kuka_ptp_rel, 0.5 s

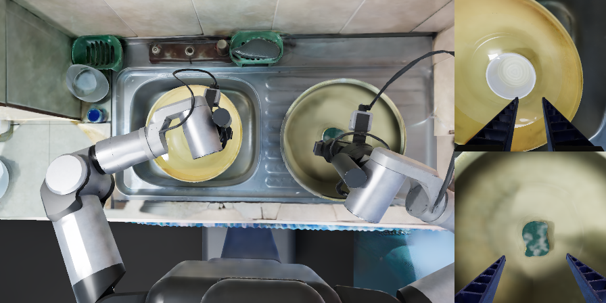R joints -44 -74 33 -138 -65 94 -12, 322 -251 225, 33 -6 -94, -17 -98 0, 90. L joints -72 44 -66 -100 71 86 27, 362 93 139, 7 -1 -100, -14 -99 0, 37. Camera 297 -7 1033, 1 7 -100, 0 -100 -7

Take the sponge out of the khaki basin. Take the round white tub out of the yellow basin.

R: PTP_REL {A1 4.74, A2 1.05, A3 4.52, A4 4.39, A5 7.37, A6 -7.64, A7 -7.51}
R: GRIP(89.9)
L: PTP_REL {A1 3.16, A2 -4.06, A3 -3.07, A4 5.81, A5 -4.41, A6 -4.59, A7 1.69}
L: GRIP(37.1)
